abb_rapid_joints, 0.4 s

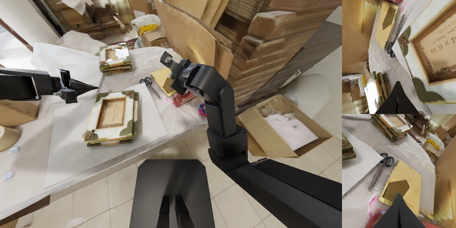R joints -24 -1 21 -117 -7 38 72, 547 17 180, 73 51 -46, 68 -52 51, 0. L joints 46 -84 -58 110 -5 -29 16, 504 325 156, 55 -60 -58, -58 22 -78, 0. Torso joints 94. Base. Camera 217 24 438, 50 -1 -86, 0 -100 2
T_ROB_R: MoveAbsJ [-24.1,-0.6,20.6,-116.6,-6.8,38.3,72.4], vmax, fine, tool0;
T_ROB_R: g_MoveTo 0.0;
T_ROB_L: MoveAbsJ [45.7,-83.8,-57.9,110.4,-4.6,-28.9,15.6], vmax, fine, tool0;
T_ROB_L: g_MoveTo 0.0;
Set_torso [94.5];
Set_base [0.0,0.0,0.0];

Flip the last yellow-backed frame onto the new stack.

T_ROB_R: MoveAbsJ [-26.4,-3.2,21.5,-111.7,-6.5,28.7,75.5], vmax, fine, tool0;
T_ROB_L: MoveAbsJ [51.3,-73.0,-56.2,109.7,8.6,-40.3,-3.3], vmax, fine, tool0;
